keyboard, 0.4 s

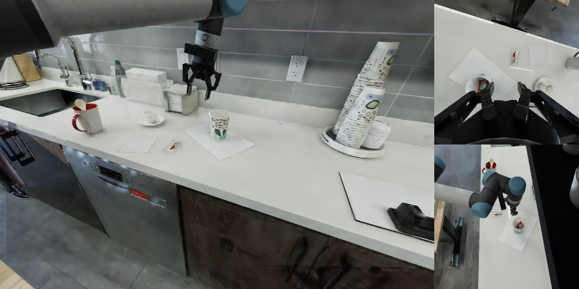R -63 186 642, -19 98 1, -96 -19 19, 57. Camera 385, 2 53 85, 100 -3 0

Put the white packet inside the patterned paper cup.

> a38 f71 s4 k15 e2 j1
